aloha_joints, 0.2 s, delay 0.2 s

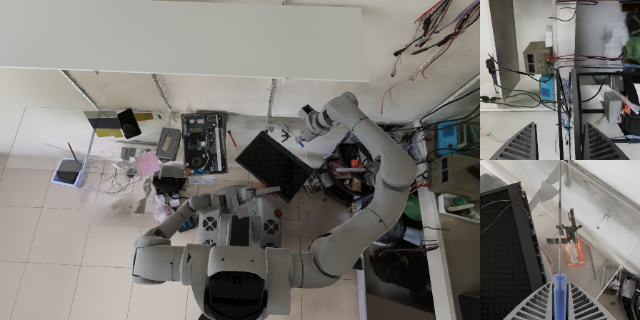R joints 25 -53 -105 -86 81 -69 18, 543 -256 107, 8 18 -98, 60 -79 -10, 13. L joints 72 28 42 -79 92 -35 38, 316 -159 28, 24 -97 0, 0 0 -100, 49. Camera 35 -5 1269, 32 2 -95, 5 -100 0
[1.252, 0.487, 0.728, -1.378, 1.606, -0.616, 0.660, 0.41, 0.430, -0.933, -1.827, -1.501, 1.422, -1.203, 0.307, 0.11]

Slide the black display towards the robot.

[1.363, 0.538, 0.723, -1.498, 1.610, -0.563, 0.640, 0.42, 0.430, -0.933, -1.826, -1.501, 1.422, -1.204, 0.308, 0.00]
